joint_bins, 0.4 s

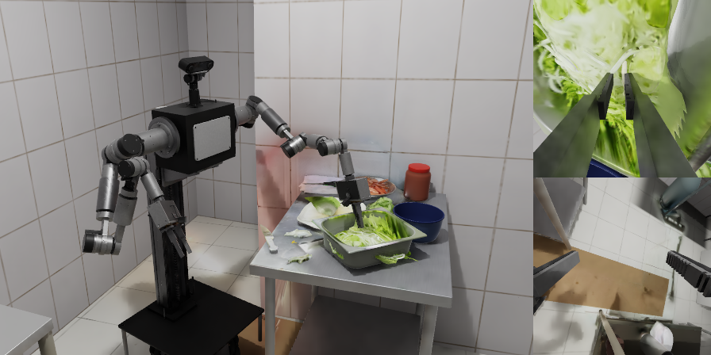R joints 118 -58 -72 -141 44 132 -19, 402 -414 118, 59 -4 -80, 46 -80 38, 92. L joints -153 -105 130 -40 -22 78 85, 752 152 84, 36 -12 -93, -78 51 -37, 12. Torso joints 651. Base. Camera 1370 -1353 851, -54 77 -34, 82 57 0

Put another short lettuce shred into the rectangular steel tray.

128 128 128 128 128 128 128 255 117 126 124 131 124 147 121 55 128 128 128 128
